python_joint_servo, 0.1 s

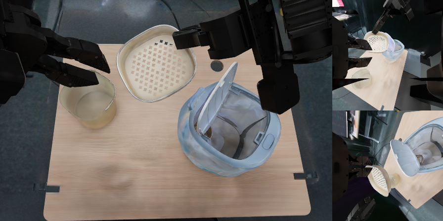R joints -131 -50 110 -110 28 -46 42, 466 -56 414, 48 40 -78, -53 84 10, 7. L joints -67 57 -41 -116 12 -8 -86, 393 101 410, 13 -60 -79, -38 70 -60, 28. Camera 162 4 838, 34 -6 -94, -2 -100 5
right.servo_j([-2.283, -0.870, 1.917, -1.921, 0.483, -0.800, 0.739])
right.gripper.move(0.007)
left.servo_j([-1.161, 0.993, -0.710, -2.028, 0.207, -0.147, -1.507])
left.gripper.move(0.028)

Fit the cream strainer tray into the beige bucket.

right.servo_j([-2.271, -0.858, 1.914, -1.911, 0.502, -0.803, 0.718])
right.gripper.move(0.000)
left.servo_j([-1.164, 0.984, -0.708, -2.015, 0.223, -0.160, -1.514])
